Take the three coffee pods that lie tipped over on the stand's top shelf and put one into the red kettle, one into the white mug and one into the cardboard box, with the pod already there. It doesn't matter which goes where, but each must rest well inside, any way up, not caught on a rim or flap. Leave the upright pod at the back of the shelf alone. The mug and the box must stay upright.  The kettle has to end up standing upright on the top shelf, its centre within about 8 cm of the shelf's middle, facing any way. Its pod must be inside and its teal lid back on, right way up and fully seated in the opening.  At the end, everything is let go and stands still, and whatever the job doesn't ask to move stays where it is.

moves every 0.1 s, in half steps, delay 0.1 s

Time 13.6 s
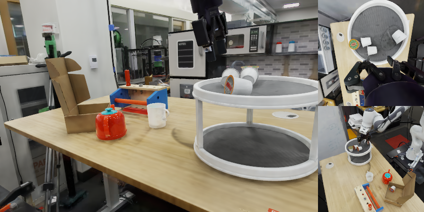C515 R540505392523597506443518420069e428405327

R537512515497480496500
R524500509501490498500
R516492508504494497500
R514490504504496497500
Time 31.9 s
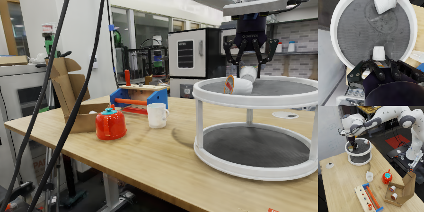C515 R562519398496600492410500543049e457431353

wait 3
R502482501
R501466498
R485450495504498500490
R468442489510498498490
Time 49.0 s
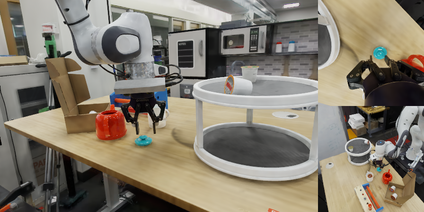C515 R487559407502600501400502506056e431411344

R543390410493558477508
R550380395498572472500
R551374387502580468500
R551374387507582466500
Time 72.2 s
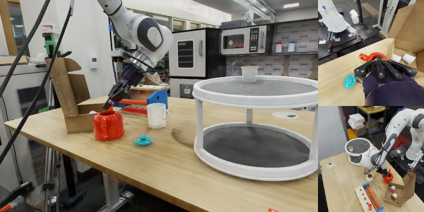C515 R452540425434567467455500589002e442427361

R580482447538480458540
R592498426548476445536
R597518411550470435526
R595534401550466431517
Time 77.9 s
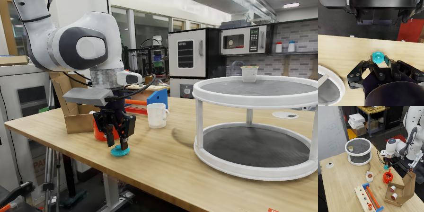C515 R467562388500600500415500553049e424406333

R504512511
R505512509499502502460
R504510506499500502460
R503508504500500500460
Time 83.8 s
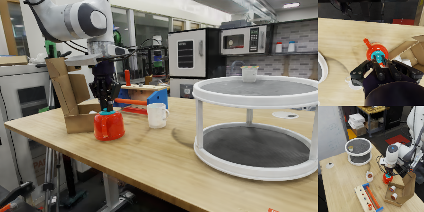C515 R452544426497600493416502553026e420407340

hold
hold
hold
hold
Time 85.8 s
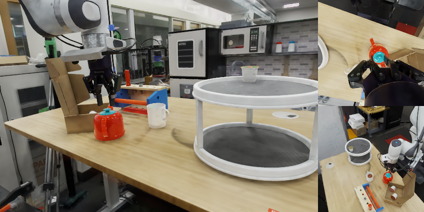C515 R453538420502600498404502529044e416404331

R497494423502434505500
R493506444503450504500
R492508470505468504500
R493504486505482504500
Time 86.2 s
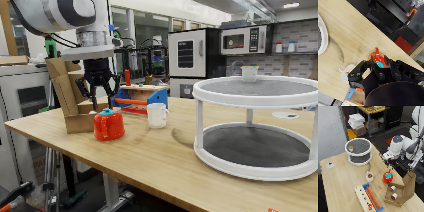C515 R453538408502600498400502495044e413402323

R496498498505490504500
R498494504505494504500
R498492504505496504500
R498492504503496504500
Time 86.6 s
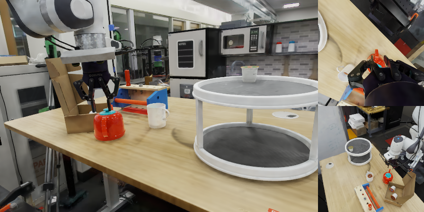C515 R453539407502600498400502492044e412402322

R499494502
R497496501
R496498500
R496500500
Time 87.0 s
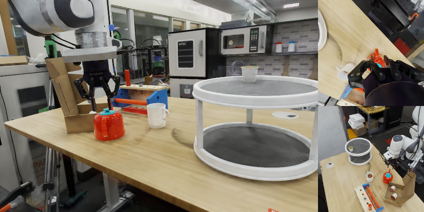C515 R453538408501600499400501491044e412402322

hold
hold
hold
hold
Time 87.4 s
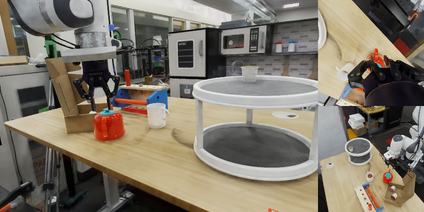C515 R453538408501600499400501490044e412402322

hold
R501522498
R502542496
R504562497
R505578503
R506576507
R506568510
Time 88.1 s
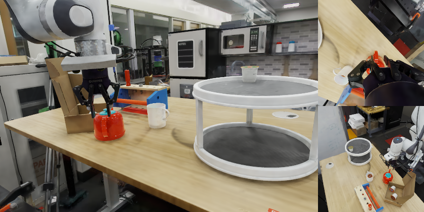C515 R452546406500600499400500491044e414403326

R508548511
R508530511
R508516511
R508510511
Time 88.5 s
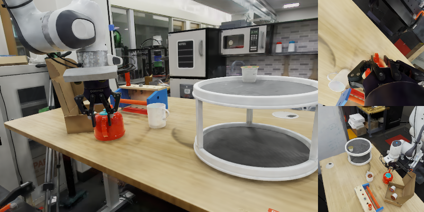C515 R452551406500600499400500491044e417404330

R509508513
R508510511
R507508508500500500460
R506506505500500500460
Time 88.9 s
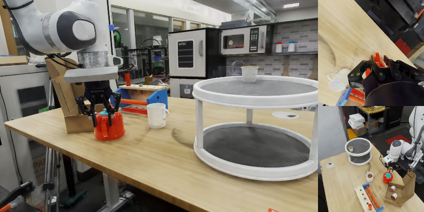C515 R453551407500600500400500491043e417404331

R504504502500502500460
R503500499500502500468
R503498499500500500479
R501498498500500500486
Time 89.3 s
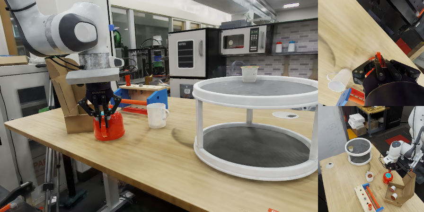C515 R453552408500600499400500491014e418405332

R501498498500500500486
R501480498500500500486
R501462498
R518432491500506500490
R534406479500510500490
R567382461500520500490
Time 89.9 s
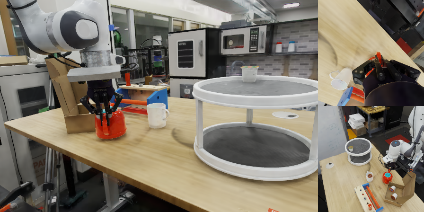C515 R456548408500600500400500493014e417404329

R589368447500528500490
R602362438499532502490
R606362435499532502490
R602364438499532502490
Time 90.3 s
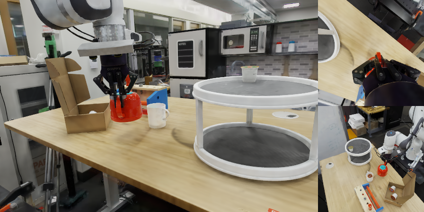C515 R473530401501600500400501509014e413402319

R599366441499532502490
R599370445499534502490
R601372446498534504490
R608386445498536504490
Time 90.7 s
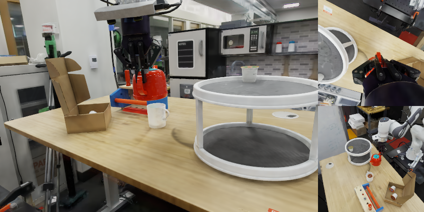C515 R489514393501600501403501524014e411402312

R614398446498538504490
R623430441498540504490
R629458442496540505490
R639490444495542506490
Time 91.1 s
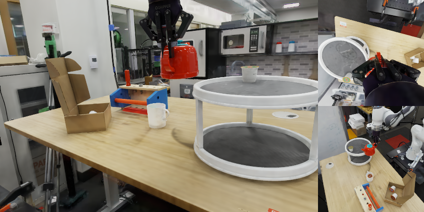C515 R509500382502600502410501543014e414402312

R647508450495542506490
R651516461497540507490
R652516473498540508490
R623518492501532507490
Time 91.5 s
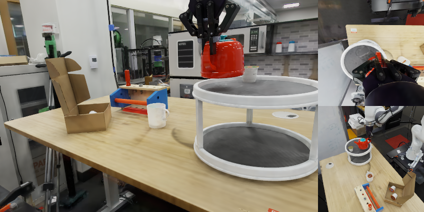C515 R532500371503600499421503561014e424404319

R595522505501524507490
R549514519501514507490
R518504524503508508490
R499494526503504508490
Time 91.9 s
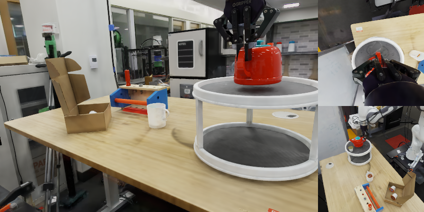C515 R547504367503600498428504569014e435407327

R489488524506504507490
R488486521506502507490
R486488520506502507490
R488492516505502504490
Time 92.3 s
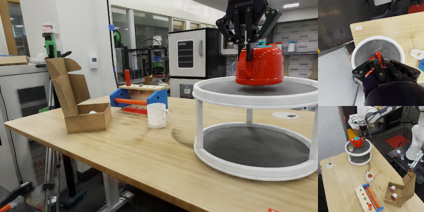C515 R548504368501600498429502570014e437408328

R491496514
R494500508
R496500505
hold
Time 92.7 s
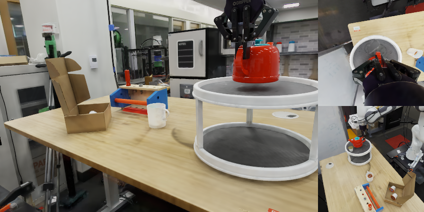C515 R547503370500600500429500571014e437408328

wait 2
R498514499
R496530498
R496538498
R498544499
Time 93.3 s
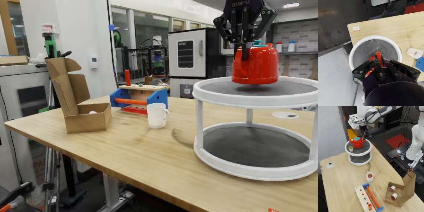C515 R546504370499600500429499571014e437408328

R504532502
R505522503
R507512503
R505510503
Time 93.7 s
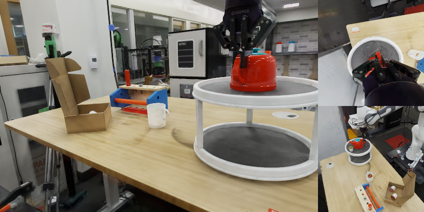C515 R545508370497600499430499571014e438409329

R505510503
R505510503
R504508502
R500506500
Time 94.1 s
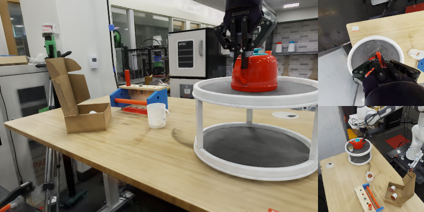C515 R546509370499600500430500571014e438409329

hold
R496502498
R496502498
R496502498
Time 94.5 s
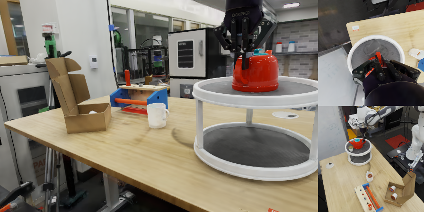C515 R547509370500600500430500571014e438409329

R496502498
R496502498
R496502498
R496502498
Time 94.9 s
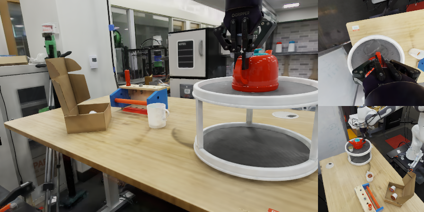C515 R547509370500600500430500571014e437409329

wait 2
R496502498499498502535
R496502498499498502535
R498502499499498502534
R503496499500498500525
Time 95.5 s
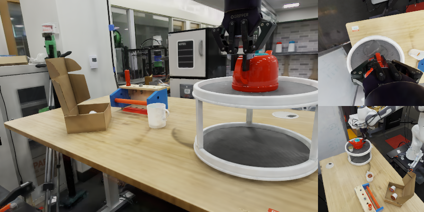C515 R546510370499600500429500571028e437409329

R506464501500500500516
R508436502500500500506
R507402499
R504376497
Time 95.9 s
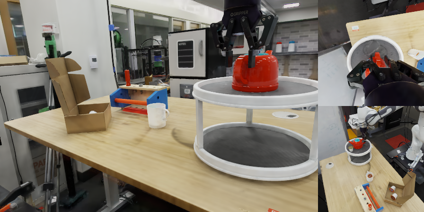C515 R546507371500600500429500570049e437408328

R503376495
R502386490
R503426488
R504460486493502501500
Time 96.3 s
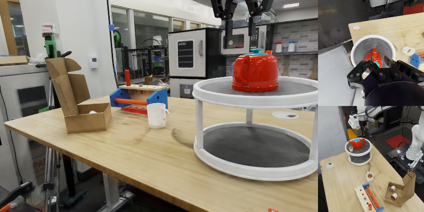C515 R546490372500600503428498570048e434407326

R504484486493502501500
R504494486493502501500
R504496486493502501500
R504496486493502501500
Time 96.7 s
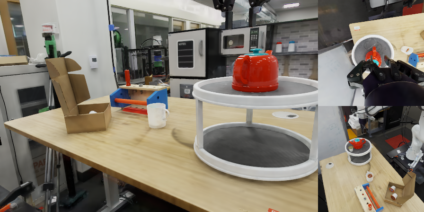C515 R546487371500600502428498570048e433407325

R505494489493502501500
R505494494
R508496497
R506500501
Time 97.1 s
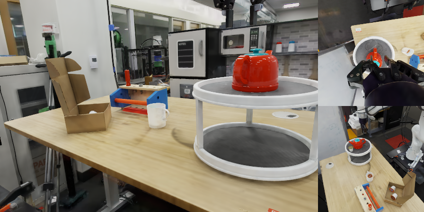C515 R546486370500600500428500570048e434407326

R506504501
R504504502
hold
hold
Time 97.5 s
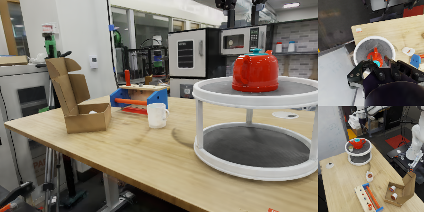C515 R546487370499600499429500570048e434407326

hold
hold
hold
hold
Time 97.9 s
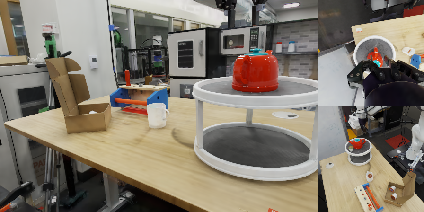C515 R547487370500600499429500570048e434407326

hold
hold
hold
hold
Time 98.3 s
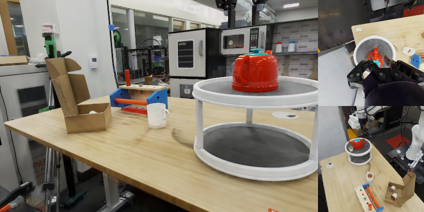C515 R547487370499600499429500570048e434407326

hold
hold
hold
hold
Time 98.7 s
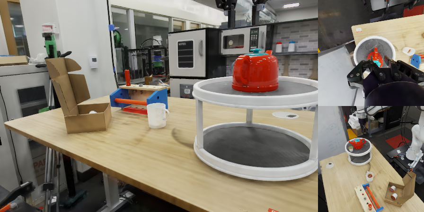C515 R547487370499600499429500570048e434407326

done
